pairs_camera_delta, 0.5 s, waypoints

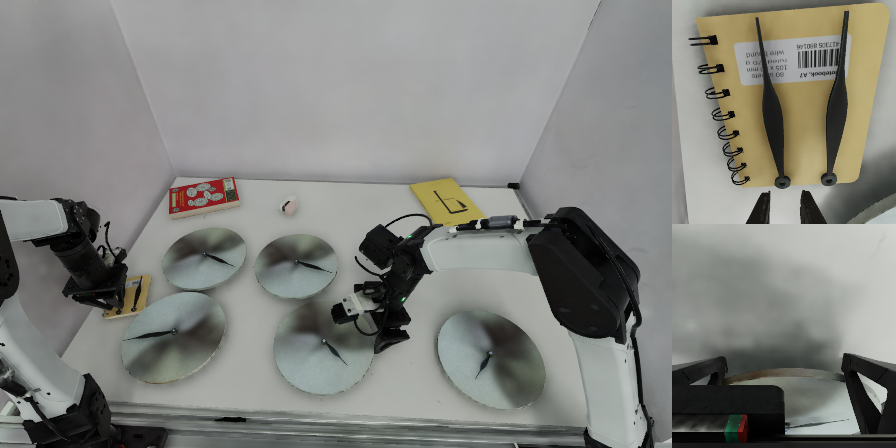R 71 221 743, -36 77 52, 34 63 -70, 96. L -482 173 760, 1 75 66, 99 -10 10, 20. Camera 691, 1 -73 -69

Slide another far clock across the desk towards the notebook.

R: position x=-56 y=+17 z=-23 rotation rx=+0.4 ry=+7.9 rz=+8.3 | L: position x=-2 y=+4 z=+2 rotation rx=+0.0 ry=-1.0 rz=-0.3 grip=-1
